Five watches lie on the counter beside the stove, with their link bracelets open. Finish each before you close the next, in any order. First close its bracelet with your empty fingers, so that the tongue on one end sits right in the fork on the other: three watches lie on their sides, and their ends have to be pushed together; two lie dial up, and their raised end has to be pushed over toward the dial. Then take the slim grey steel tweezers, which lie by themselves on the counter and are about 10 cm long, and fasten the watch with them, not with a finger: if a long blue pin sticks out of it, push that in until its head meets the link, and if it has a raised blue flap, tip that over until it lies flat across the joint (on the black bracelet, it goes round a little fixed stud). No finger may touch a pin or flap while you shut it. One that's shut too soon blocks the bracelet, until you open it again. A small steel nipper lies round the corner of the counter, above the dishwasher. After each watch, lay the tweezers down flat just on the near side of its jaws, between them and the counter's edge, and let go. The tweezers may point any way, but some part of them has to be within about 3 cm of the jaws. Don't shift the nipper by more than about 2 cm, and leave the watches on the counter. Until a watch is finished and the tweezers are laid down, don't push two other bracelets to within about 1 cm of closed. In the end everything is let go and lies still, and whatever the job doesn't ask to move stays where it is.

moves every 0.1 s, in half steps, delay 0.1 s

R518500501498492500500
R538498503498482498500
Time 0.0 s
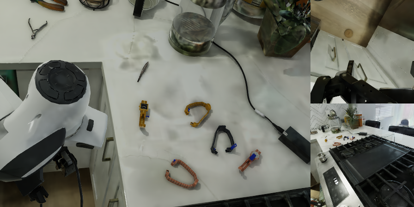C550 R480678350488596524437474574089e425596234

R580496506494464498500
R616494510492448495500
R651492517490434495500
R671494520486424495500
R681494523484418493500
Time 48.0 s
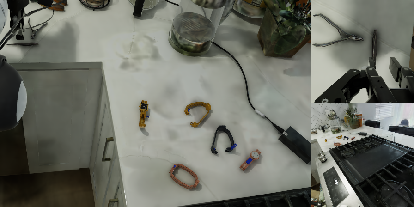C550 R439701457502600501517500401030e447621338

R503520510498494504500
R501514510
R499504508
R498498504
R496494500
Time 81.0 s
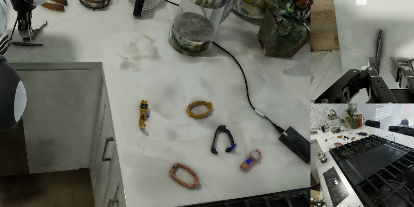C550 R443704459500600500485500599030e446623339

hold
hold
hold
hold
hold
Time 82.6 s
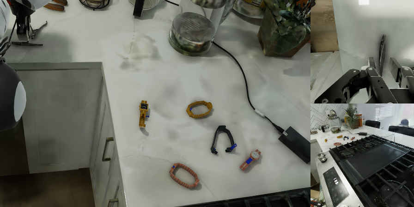C550 R442709458500600497486503599030e446626340

R496520506506498500500
R496520506506498500500
R496520506
R496516506
R496514506
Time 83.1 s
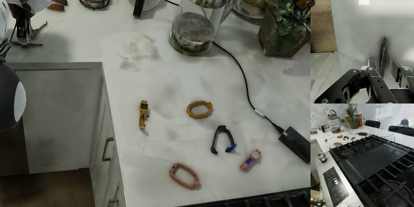C550 R442711458500600498486502599030e446626340

R495510508
R495508508
R495508508
R495508508
R496508504
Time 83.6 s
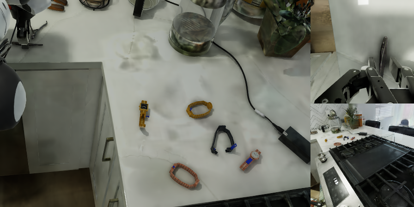C550 R442712458500600498485502599030e446626341

R498504500
hold
R500498496
R500498496
R500498494
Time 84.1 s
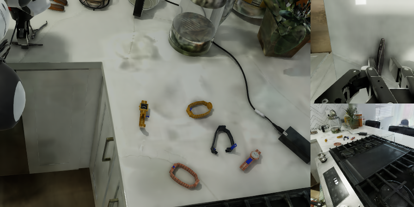C550 R441713460500600500485500599030e445626340

R500498494
R500498494
R500498496
hold
hold
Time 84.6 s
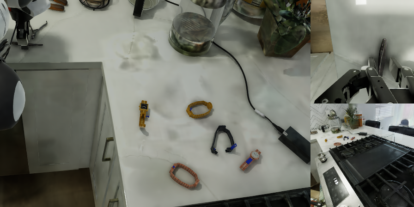C550 R441713459500600500485500599030e445625340

hold
hold
R500498500500500500470
R500498500500500500470
R500498500500500500473
R500500500500500500482
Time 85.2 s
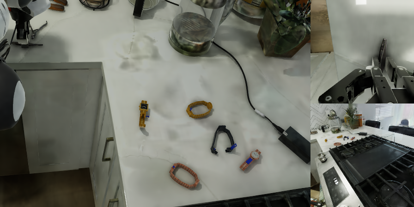C550 R441713459500600500485500599014e445625340

R502476498500500500491
R504452498500502500491
R541430487500498498491
R578418474498496498491
R626436455496494496491
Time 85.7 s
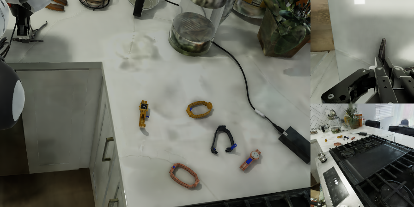C550 R443707459501600502484498599009e446623339

R657462441496492496491
R671486432496490494491
R671498432498488494491
R667502436500488494491
R663500440503488492491
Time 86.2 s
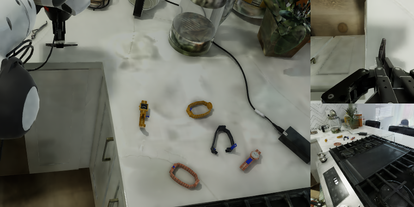C550 R469701452503600501480500598009e454614333

R661498441503488492491
R660496443503488490491
R662496446503486490491
R662496448503486490491
R664496450503486490491
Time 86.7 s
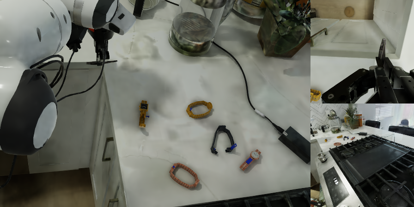C550 R504701439506600501472500596009e463609326

R666496452505486490491
R666496454505486490491
R666496454505486490491
R666496456503486492491
R665498460503488492491
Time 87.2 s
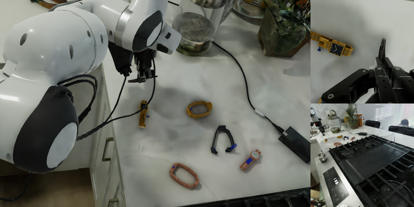C550 R535701428510599504465500594009e472608323

R665502466505488492491
R668506474505488492491
R655510485504488494491
R643514494506490494491
R614514506506492496491
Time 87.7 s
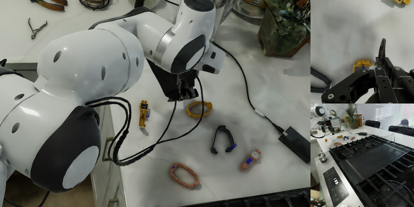C550 R564700416514599505459502591009e481610320

R591514515506492496491
R560510524504494496491
R536506531504496498491
R522506532
R516504531
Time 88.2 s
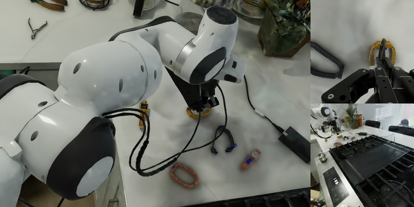C550 R576701413516599506456502590009e487614321

R514504527
R514504525
R512504523
R511498519
R509492513
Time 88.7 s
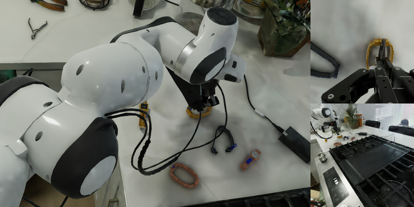C550 R577703416515599507456501590009e488616322

R506488504
R500488500
R496492496
R494496496
R494500496
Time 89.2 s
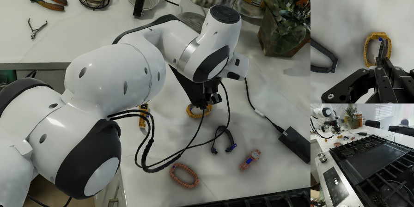C550 R579702417516598508456500590009e489618323

R494500496
R496500496
R496500496
R496500496
R496500496
R496500496
R496500496
R496500496
R498498496
R498496498
R498496498
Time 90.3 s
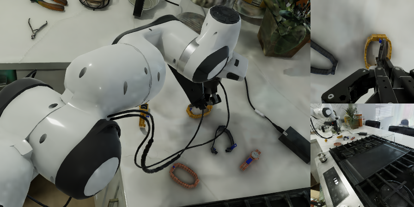C550 R578702417515599507456500590009e489618323

R498496498
hold
hold
hold
hold
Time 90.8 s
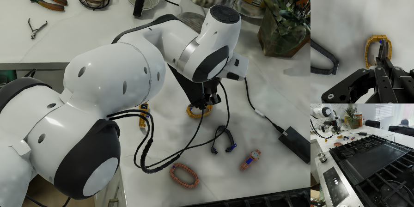C550 R578702416515599507456500590009e489617322

hold
R504512504
R504524506500498498491
R504528506
R505528508
R509526509
R511524511
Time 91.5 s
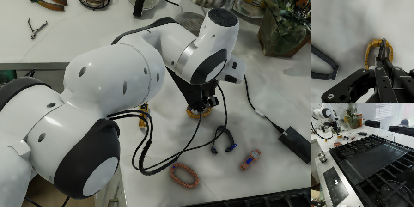C550 R577704416514599507455500589009e488617322

R513526511
R513526511
R513522513
R513518513
R513516513
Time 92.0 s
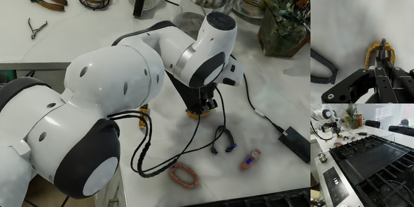C550 R576707415514599507455500589009e488617323

R513514513
R513514513
R513514511
R511510511
R508506507
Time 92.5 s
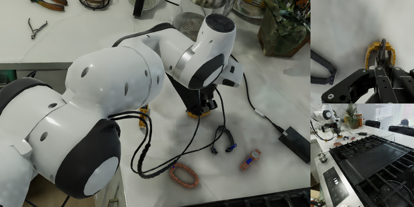C550 R577708416515599508455500589009e489618323

R508506507
R506506504
R504506502
R502506498
R502506496
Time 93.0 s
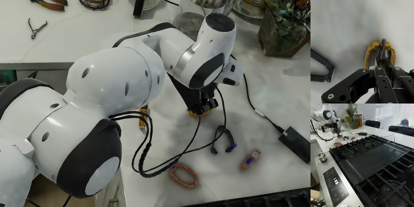C550 R578708417516598508455500589009e489619324

R500506496
R500506496
R500506496
R500506494
R500506494
R500506494
R500488494
R500470494
R484446501
R468424506
R414424518498504504491
R368434527496510506491
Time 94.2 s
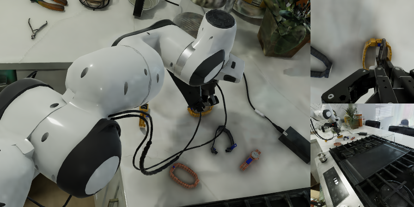C550 R577705420516598509454499589009e488619324

R331446530493514508491
R312460527493518510491
R310466518491518507491
R317468511491518507491
R321468505491518507491
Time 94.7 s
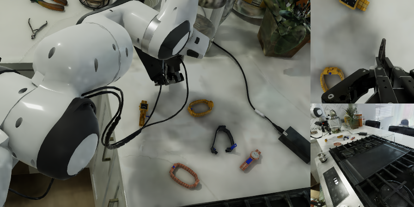C550 R549702432513599508458498591009e478614326

R323468505493518508491
R325468505494520506491
R325468507494520506491
R327468508492518505491
R327466510492518505491
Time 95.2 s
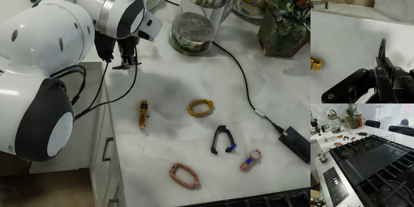C550 R516702442508599506465498594009e467612328

R331466512492518505491
R334464516494518506491
R338468522494518504491
R342472527494520504491
R345484533494520504491
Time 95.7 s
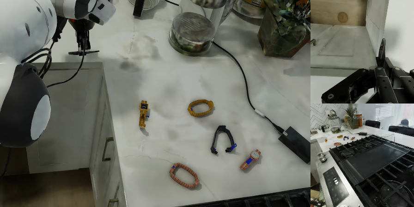C550 R483701449504600503472498596009e458612330

R347492537494518504491
R365500536496518504491
R379502533496516504491
R408498525496514504491
R430492519496514504491
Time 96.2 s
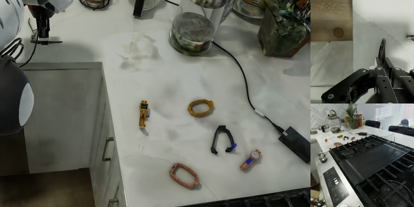C550 R457704456501600502478498598009e451617335

R461482509496512502491
R480476501496510502491
R492472495496508502491
R495470492496508502491
R495470490496508502491
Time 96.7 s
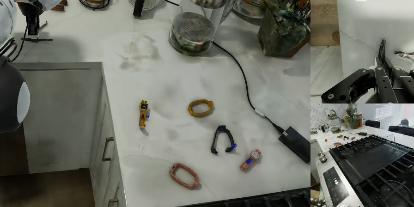C550 R449706459501600502480499598009e448623339

R495472488496508502491
R495476490498506502491
R495482492
R497490492
R497494492
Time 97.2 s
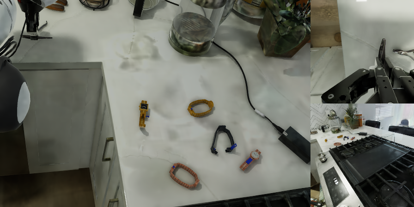C550 R449703459501600500484500599009e448623339

R499494492
R498496494
R498498494
R500500494
R500502494
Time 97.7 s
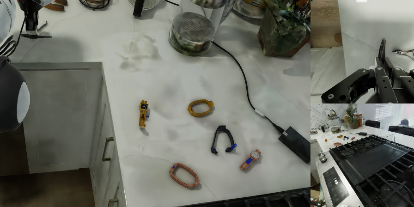C550 R448702459501600500484500599009e448622338

R500502494
hold
hold
hold
R500500504
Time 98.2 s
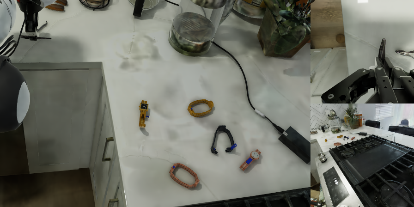C550 R448703457500600499484501599009e448621338

R500502506
R502502506
R485512511
R469520516
R458530521
R454540527
R466548526
